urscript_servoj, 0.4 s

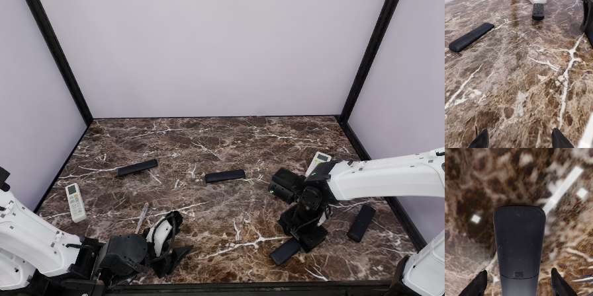R joints 55 91 49 -47 0 106, 154 -203 25, 0 1 -100, -81 -59 -1, 57. L joints -82 86 13 42 -32 -17, 128 98 57, 61 -65 -45, -73 -68 -1, 57. Camera -174 -20 663, 73 3 -68, 4 -100 -1
servoj([0.9607, 1.5968, 0.8493, -0.8188, 0.0059, 1.8432]) # right
rq_move(104) # right
servoj([-1.4383, 1.5082, 0.2190, 0.7361, -0.5608, -0.2896]) # left
rq_move(102) # left

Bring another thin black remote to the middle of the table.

servoj([0.9458, 1.6281, 0.8409, -0.7968, 0.0039, 1.8221]) # right
rq_move(100) # right
rq_move(100) # left
